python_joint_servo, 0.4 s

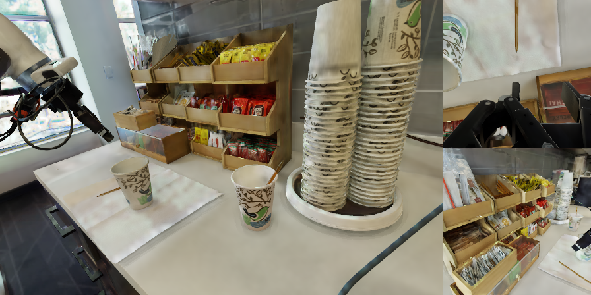R joints -22 -43 51 -160 27 150 20, 423 132 161, 45 -12 -88, 25 97 -1, 52. Camera 213 -511 335, 66 64 -39, 66 -74 -11
arm.servo_j([-0.387, -0.753, 0.884, -2.784, 0.464, 2.613, 0.353])
arm.gripper.move(0.052)

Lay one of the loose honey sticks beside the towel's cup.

finish()
